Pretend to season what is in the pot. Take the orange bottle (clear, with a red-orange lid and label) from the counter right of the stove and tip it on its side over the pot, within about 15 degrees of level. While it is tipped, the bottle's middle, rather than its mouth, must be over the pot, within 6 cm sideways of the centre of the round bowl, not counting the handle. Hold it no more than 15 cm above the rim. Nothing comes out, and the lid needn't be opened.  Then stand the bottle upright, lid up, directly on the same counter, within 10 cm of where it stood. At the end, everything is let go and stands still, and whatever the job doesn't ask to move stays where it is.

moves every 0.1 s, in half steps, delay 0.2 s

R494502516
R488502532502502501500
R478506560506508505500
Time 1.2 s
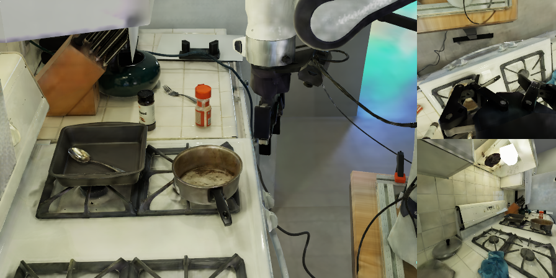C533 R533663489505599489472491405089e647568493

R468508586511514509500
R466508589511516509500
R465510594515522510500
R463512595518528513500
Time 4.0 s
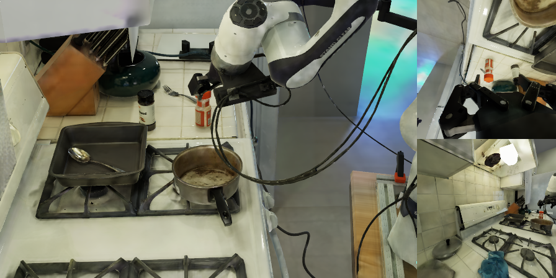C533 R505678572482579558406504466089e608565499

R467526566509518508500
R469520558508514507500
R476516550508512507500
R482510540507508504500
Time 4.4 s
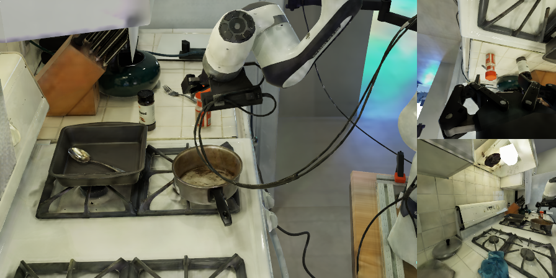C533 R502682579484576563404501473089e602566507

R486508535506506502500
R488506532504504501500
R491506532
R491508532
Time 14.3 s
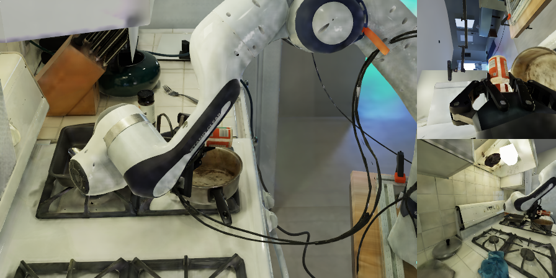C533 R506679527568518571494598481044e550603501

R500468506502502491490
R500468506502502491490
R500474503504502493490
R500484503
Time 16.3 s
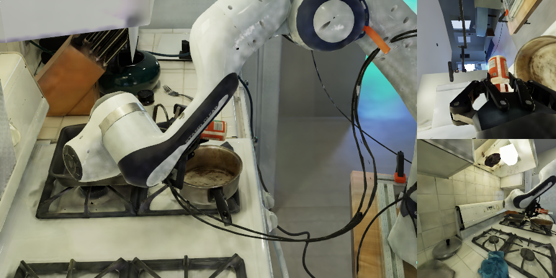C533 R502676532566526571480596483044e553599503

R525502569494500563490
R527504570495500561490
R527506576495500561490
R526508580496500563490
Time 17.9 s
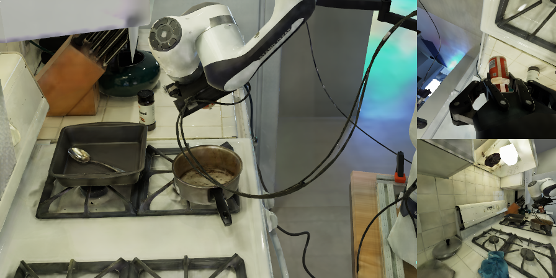C533 R498680581515571568410539479044e588572513

R509544560495500543490
R507552556494500544490
R503560552492500543490
R500578543492500538490
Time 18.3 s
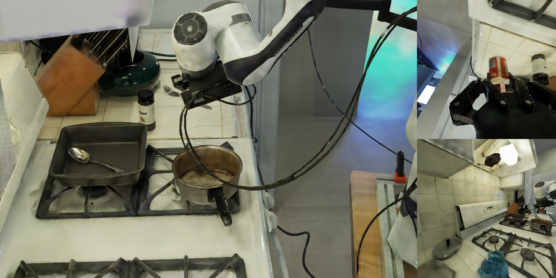C533 R498683593503572569405524479044e590572516

R499590536491500532490
R495594525489500528490
R491580513489500522490
R488570505490500518490
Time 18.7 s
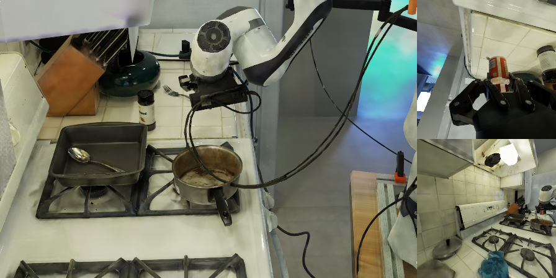C533 R499692602492571570403510478044e589574522

R487560500491500513490
R487554494490500512490
R489548491491500511490
R491544489491500511490
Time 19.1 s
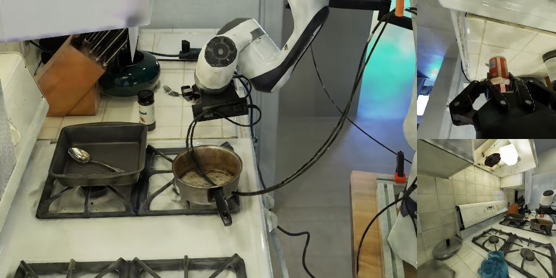C533 R499701606488571570403505478044e585578527

R492536488489500509490
R492532485489500509490
R493530484489500509490
R493532484491500508490
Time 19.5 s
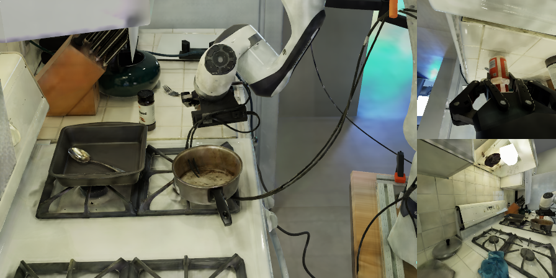C533 R498705607488571569402505478044e582580529

R494534482491500508490
R494528482491500508490
R496522480491500508490
R496516480491500508490
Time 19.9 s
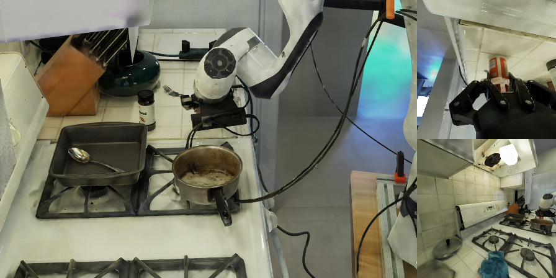C533 R498708607488571569402505478044e581581530

R496512480492500509490
R496512480492500509490
R496512480491500508490
R499512483492500506490
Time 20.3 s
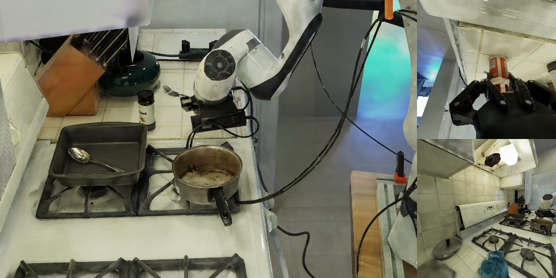C533 R497709607487571569402504478044e581582531

R502510486493500505490
R503510487495500503490
R505510488
R505510488
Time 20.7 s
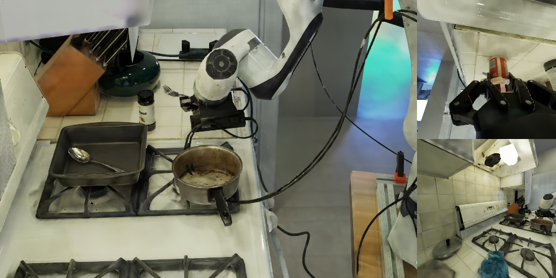C533 R497709606486572568402501478044e581582531

R505508488
R506508490
R506508490496500499540
R506508490496500499540
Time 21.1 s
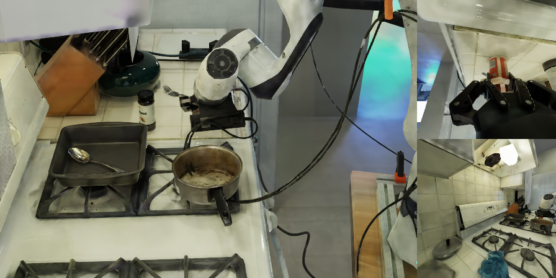C533 R496709606485572567402500478044e581582531

R506508490498500499540
R510506495498502499538
R507500501501502498529
R503496503501502498521
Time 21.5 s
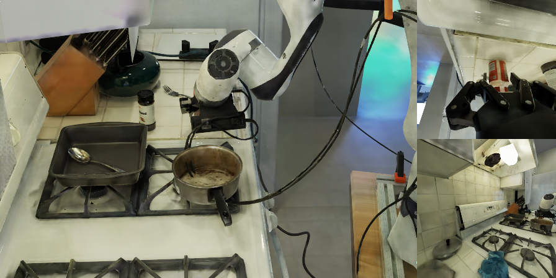C533 R497711604485573566403499478068e581582531

R502496504501502498512
R502494504
R502494504
R502494504
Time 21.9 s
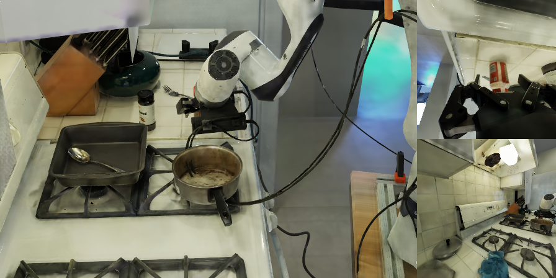C533 R497711604485574566402499478089e581582531

R502494504
R500494503
R500496503
R500496503
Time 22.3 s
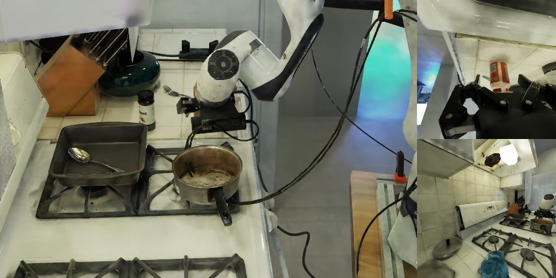C533 R497711605485574566402499479089e581582531

R500496503
R501480493
R503466481
R508434460
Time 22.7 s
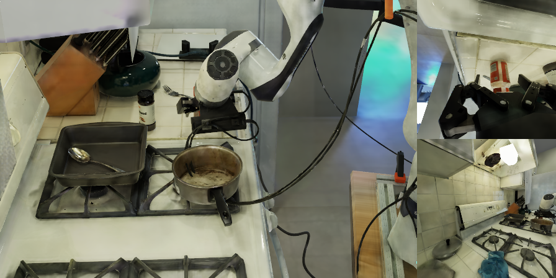C533 R497710605486573566402500479089e581582531

R518408439
R527388426
R535376416
R537392426
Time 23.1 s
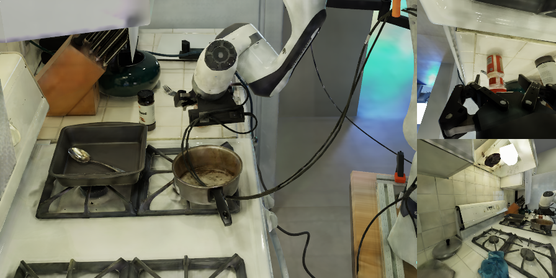C533 R496702601485574566402499479089e585578526

R536414436
R531450458
R525480474
R517498486
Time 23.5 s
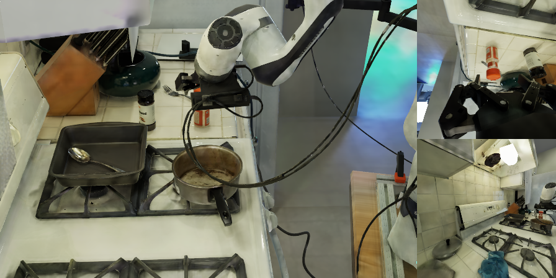C533 R499685591485573567402500478089e594570516

R511506491
R507506492
R505504494
R502502494
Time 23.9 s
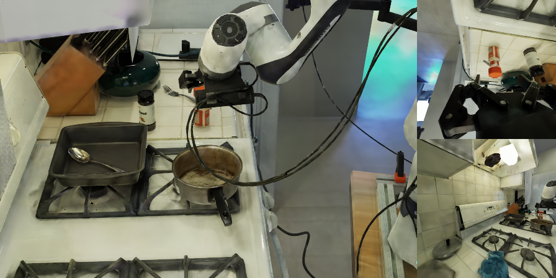C533 R500684590485573567402500478089e596569513

R501500496
hold
hold
hold
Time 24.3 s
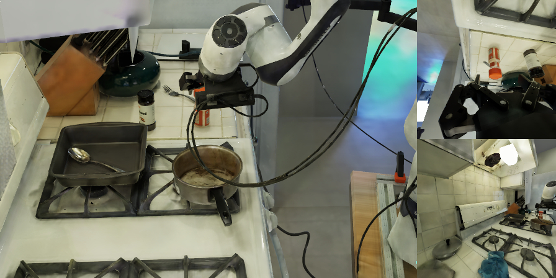C533 R500685589486573566402501478089e596569513

hold
hold
hold
hold
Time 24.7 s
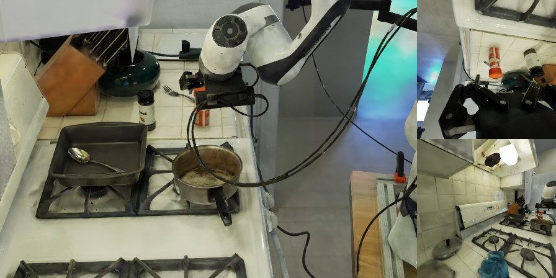C533 R501685589486573567402501478089e597568513

hold
hold
hold
hold
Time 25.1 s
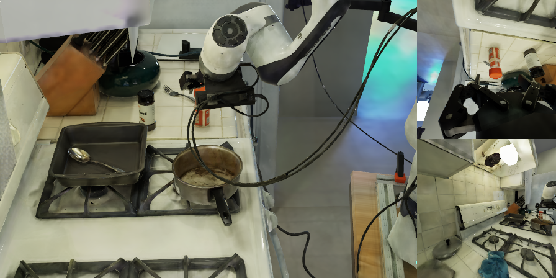C533 R501685589486573567402501479089e597568513

hold
hold
hold
hold
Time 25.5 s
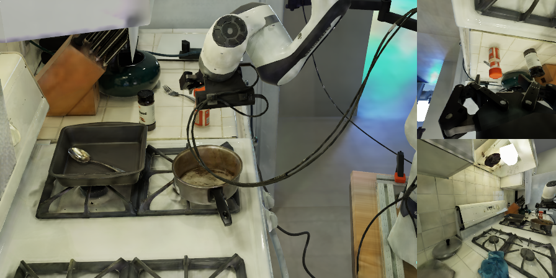C533 R501685589486573567402500479089e597568513

hold
hold
hold
hold
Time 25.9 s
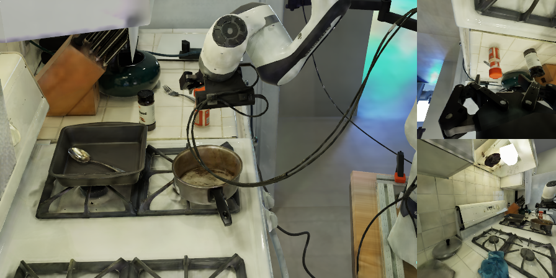C533 R501685589486573567402500479089e597568513

done
